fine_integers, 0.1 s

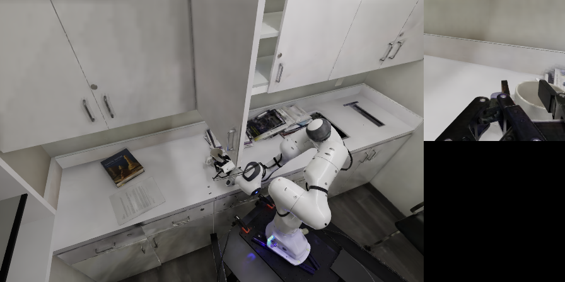R 552 -62 137, 99 -7 -8, -6 -100 8, 41. Camera -100 558 1185, 53 -47 -71, -67 -75 0
55202,-6245,13747,22373,134,20644,4082

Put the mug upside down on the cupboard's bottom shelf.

54883,-2834,10920,23185,-813,20193,4016
